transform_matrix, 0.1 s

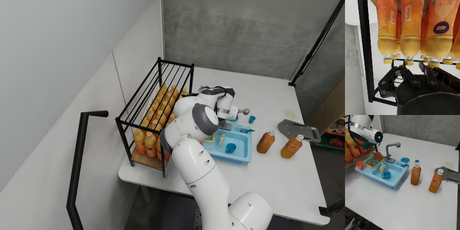R 708 234 310, 36 92 -15, -93 36 -3, 51. Camera -149 173 1152, 65 9 -76, 13 -99 0
matrix: -0.030 -0.931 0.365 0.708 -0.151 0.365 0.919 0.234 -0.988 -0.027 -0.152 0.310; gripper: 0.051

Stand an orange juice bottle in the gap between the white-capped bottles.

matrix: -0.057 -0.931 0.362 0.722 -0.142 0.366 0.920 0.241 -0.988 0.001 -0.153 0.306; gripper: 0.052
